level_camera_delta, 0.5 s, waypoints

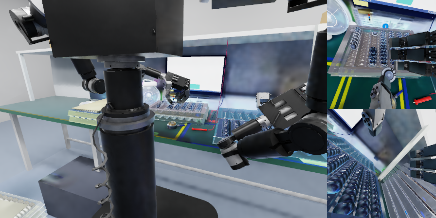R 476 148 617, 37 35 86, -92 0 40, 114, tips -112 -40 144, -162 -174 131, -137 -196 130, -109 -214 123. L 67 224 942, -26 89 38, 88 6 48, 21, tips -111 68 129, -106 108 123, -69 110 122, -48 131 116. Camera 353, 0 28 96, 100 1 0

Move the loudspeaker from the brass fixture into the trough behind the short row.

R498499501500500500500t500500500i501501500m500500500r500501500 L498502642520435478499t499500500i500500500m500500500r500500500
